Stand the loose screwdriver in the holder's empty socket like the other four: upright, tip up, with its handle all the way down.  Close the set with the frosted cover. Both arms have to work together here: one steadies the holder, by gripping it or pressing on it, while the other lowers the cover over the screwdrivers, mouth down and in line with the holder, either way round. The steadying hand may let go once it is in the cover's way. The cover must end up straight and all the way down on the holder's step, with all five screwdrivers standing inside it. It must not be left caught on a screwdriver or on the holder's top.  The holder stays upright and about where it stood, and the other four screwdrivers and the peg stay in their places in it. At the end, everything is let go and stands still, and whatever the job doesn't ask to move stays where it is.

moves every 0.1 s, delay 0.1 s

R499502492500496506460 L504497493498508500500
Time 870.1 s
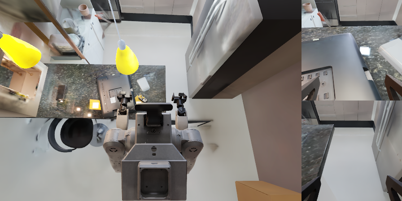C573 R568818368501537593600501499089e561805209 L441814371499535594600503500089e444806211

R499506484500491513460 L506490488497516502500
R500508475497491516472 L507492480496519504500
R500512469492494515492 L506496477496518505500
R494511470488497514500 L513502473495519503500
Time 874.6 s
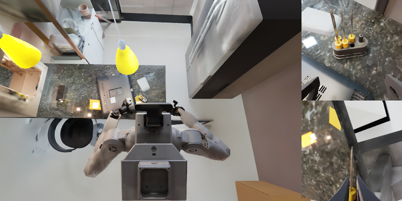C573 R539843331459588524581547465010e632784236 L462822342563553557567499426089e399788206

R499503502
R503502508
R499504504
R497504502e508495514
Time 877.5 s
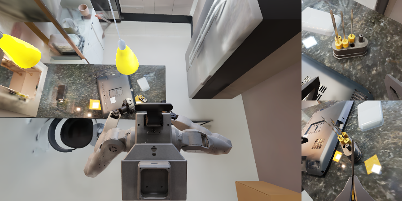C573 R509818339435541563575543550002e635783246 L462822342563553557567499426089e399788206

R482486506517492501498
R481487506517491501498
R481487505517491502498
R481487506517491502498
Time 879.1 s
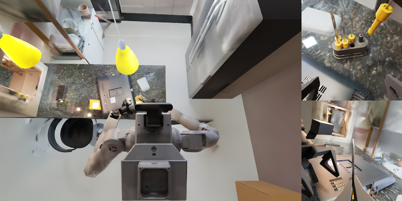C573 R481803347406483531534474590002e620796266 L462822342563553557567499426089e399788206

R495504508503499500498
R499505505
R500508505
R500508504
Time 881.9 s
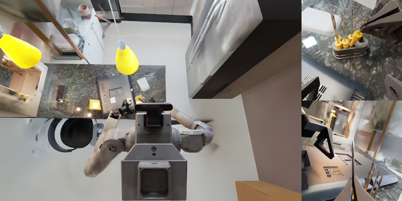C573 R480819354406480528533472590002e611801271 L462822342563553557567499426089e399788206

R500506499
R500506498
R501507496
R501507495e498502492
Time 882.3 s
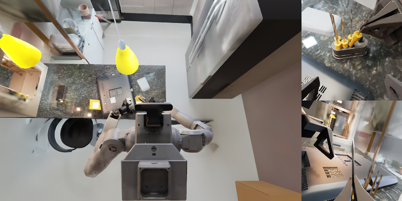C573 R480819354406478527533471590002e611801270 L462822342563553557567499426089e399788206

R501506496498500499498e499502492
R500506495497500499498
R500505498
R500503499
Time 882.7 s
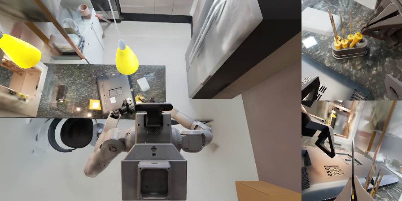C573 R480820353406479527533472590002e610801269 L462822342563553557567499426089e399788206

R501502499
R501502499
R501502499
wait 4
R499501504494501499498
R498500508488501498498
R498501509486500498498
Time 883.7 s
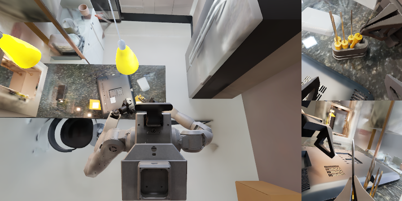C573 R480820354406482531534481592002e610801269 L462822342563553557567499426089e399788206

R500501509488500498498
R501501507493500498498
R501500507494500499498
R501499508493500500498
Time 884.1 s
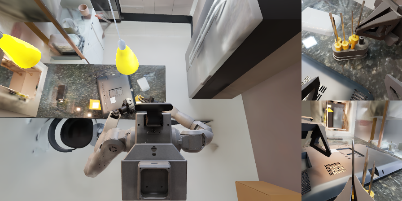C573 R479822356406489532533493594002e611801270 L462822342563553557567499426089e399788206

R501499508492500499498
R500499507496500500498
R501500506
R500499504
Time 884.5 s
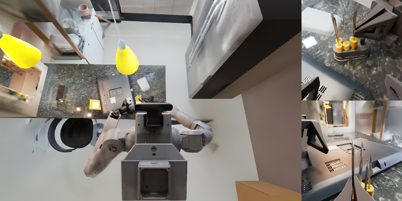C573 R479823357405493532532500595002e611801271 L462822342563553557567499426089e399788206

R501499504
R500496503
R500495503
R500495503
R500497502
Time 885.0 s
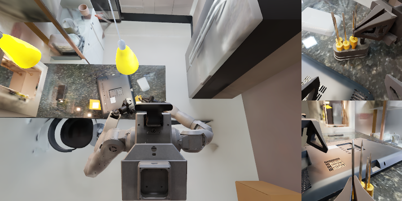C573 R479824358406493532532500595002e611801271 L462822342563553557567499426089e399788206

R500498501
hold
hold
R500504500 L496498504501506505500
R500509498 L493496507503513510500
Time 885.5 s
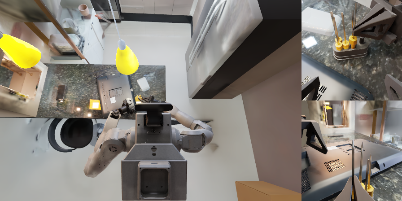C573 R479823358406492532532500595002e611801271 L462821342564553556566499425089e396788209

R500512499 L488495514504516513500
R499514498 L487495518505516513500
R499512499 L489497519505516513500
R499510499 L492497518505516512500
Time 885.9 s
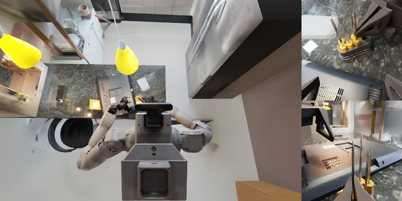C573 R480826359406491533533500594002e609801271 L458819348565561545547514413089e383784222

R499509498 L491495520506516512500
R500510498 L492495522506516511500
R501510498 L494495522506516511500
R501508499 L495494524507516510500
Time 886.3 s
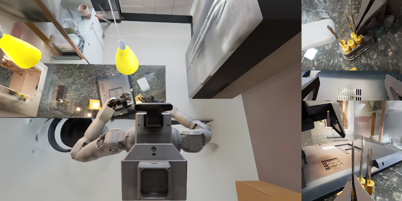C573 R479826359406490532532499595002e609802272 L457818354565568534523526406089e373780238

R501508498499500498514 L497493525507516509500
R501508498499500498507 L497493526507516509500
R501507498 L500492526508517509500
R501506498 L501492525508516508500
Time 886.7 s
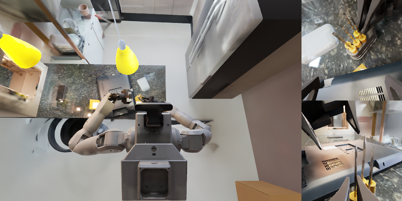C573 R479826359406490532532499595009e609802272 L457817361564572525497535406089e370778252

R500505498 L500493520506510505500
R510501495 L502493521507511505500
R520498491 L506496520508514506500
R532495494500493498500 L510494525509516508500
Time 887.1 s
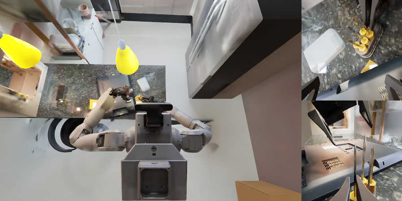C573 R481827357406492532532499595008e611800272 L459816368562576520477542412089e370778263

R539492500500486498500 L512490528510515507500
R528489509501491499500 L509492520506509504500
R528487519503492499500e512488515 L511494520506509504500
R528490511502486499500e510489517 L515499519507513507500
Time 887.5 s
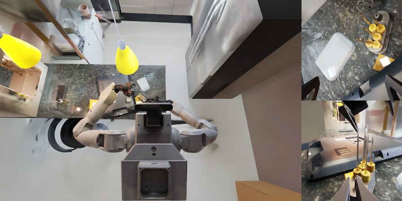C573 R493826358401495517517499599008e619795275 L463813375560578518459549423089e374780275

R532496510501483499491 L520499524508515510500
R535500515501484498491 L525493527508514510500
R534500517502484498500 L526496526506513512500
R530495517502484499500 L528500524505512513500
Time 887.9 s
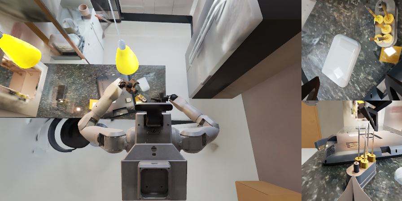C573 R505829358400499490490502600000e621791283 L471814383550586513437546438089e382783288

R527496516502484500500 L526504520502510515500
R524498513502484500500 L526506517499509516500
R518497511502483500500 L524508514497508516500
R513495508502483501500 L523510513497508516500
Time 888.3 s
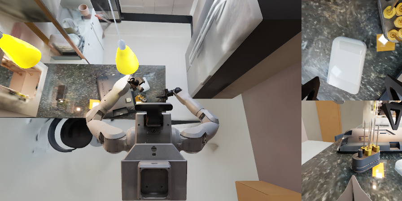C573 R517830361406501466466503594000e619788293 L480819388530595506420528447089e393785303

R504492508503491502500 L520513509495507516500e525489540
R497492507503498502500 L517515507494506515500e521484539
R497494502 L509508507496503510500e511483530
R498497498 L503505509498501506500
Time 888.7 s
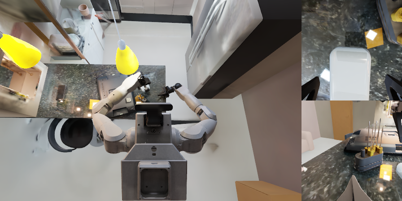C573 R518828365409501459459501591000e616788299 L487827389510599496411507454089e402782315

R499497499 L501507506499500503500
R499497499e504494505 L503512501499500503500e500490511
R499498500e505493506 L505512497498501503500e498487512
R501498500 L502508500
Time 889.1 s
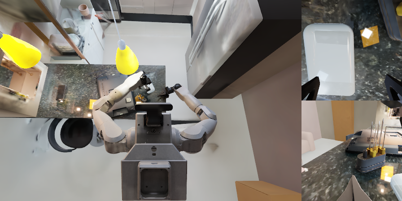C573 R517830361410500456457501590000e617787299 L489832387506600494410503456089e403779320

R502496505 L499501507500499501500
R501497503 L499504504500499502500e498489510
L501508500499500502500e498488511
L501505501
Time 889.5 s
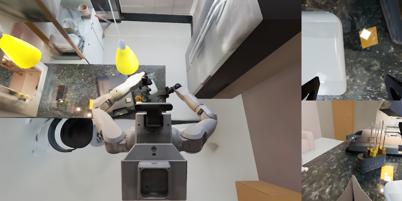C573 R518828363409501458458500591000e617786299 L489834388504600493410500456089e403777323

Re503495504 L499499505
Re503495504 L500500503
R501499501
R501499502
